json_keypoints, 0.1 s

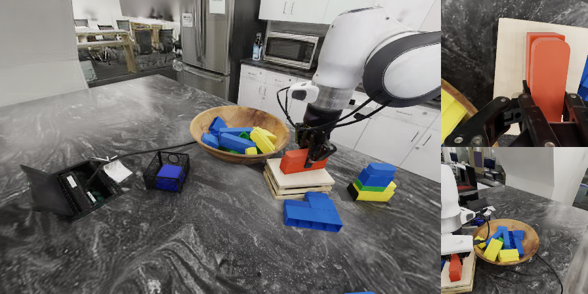R 450 8 93, -1 0 -100, -73 68 1, 29. Camera 427 496 428, 43 -69 -58, -83 -56 4
{"arm": {"points": [451.4, 8.4, 213.2, 468.0, -8.4, 93.0, 432.3, 24.8, 93.3]}}

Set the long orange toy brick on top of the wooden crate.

{"arm": {"points": [456.0, 9.0, 202.0, 463.7, 2.0, 82.0, 449.1, 15.7, 82.0]}}
